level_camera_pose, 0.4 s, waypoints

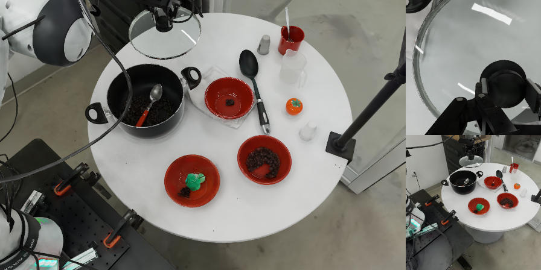R -131 764 813, 1 100 -2, -93 2 37, 45. Camera 950, 0 89 46, 100 0 0
R467691453501600498407502537045

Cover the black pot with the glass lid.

R456690408500600500409500541005
